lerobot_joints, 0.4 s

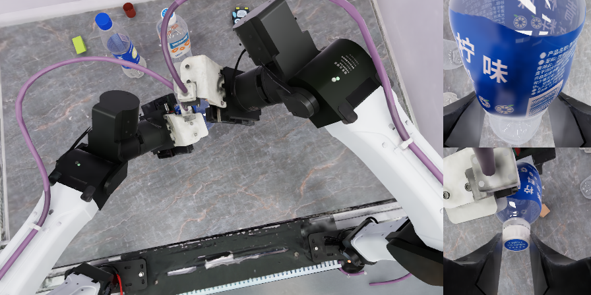R joints 33 102 109 -65 -32 -46, 309 -19 260, 10 70 -71, 99 -5 9, 29. L joints -29 84 61 -19 23 47, 328 67 155, 39 -68 -63, -92 -20 -35, 62. Camera 145 -5 753, 19 -2 -98, -14 -99 0
{"right_j1.pos": 33.1, "right_j2.pos": 101.6, "right_j3.pos": 109.4, "right_j4.pos": -64.7, "right_j5.pos": -32.0, "right_j6.pos": -46.1, "right_grip.pos": 34, "left_j1.pos": -29.5, "left_j2.pos": 84.3, "left_j3.pos": 60.8, "left_j4.pos": -19.3, "left_j5.pos": 23.2, "left_j6.pos": 47.2, "left_grip.pos": 73}

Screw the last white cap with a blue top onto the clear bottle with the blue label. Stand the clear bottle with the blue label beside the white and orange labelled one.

{"right_j1.pos": 29.1, "right_j2.pos": 107.3, "right_j3.pos": 115.2, "right_j4.pos": -67.6, "right_j5.pos": -35.1, "right_j6.pos": -3.8, "right_grip.pos": 0, "left_j1.pos": -29.3, "left_j2.pos": 84.5, "left_j3.pos": 60.9, "left_j4.pos": -19.6, "left_j5.pos": 23.7, "left_j6.pos": 47.4, "left_grip.pos": 26}
